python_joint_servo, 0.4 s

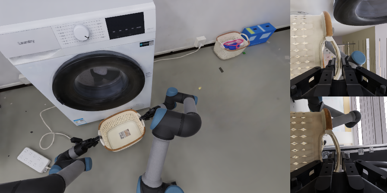R joints -212 -44 83 -16 -51 73, 489 -212 198, -29 91 30, 5 -30 95, 12. L joints -189 -68 136 -113 -205 49, 433 96 197, 16 -94 29, -5 29 96, 12. Camera 78 -111 1196, 49 -14 -86, -28 -96 0
right.servo_j([-3.695, -0.770, 1.442, -0.286, -0.891, 1.279])
right.gripper.move(0.012)
left.servo_j([-3.292, -1.179, 2.372, -1.964, -3.572, 0.851])
left.gripper.move(0.012)

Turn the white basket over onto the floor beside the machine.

right.servo_j([-3.701, -0.789, 1.451, -0.275, -0.898, 1.283])
right.gripper.move(0.010)
left.servo_j([-3.298, -1.214, 2.377, -1.925, -3.578, 0.861])
left.gripper.move(0.011)
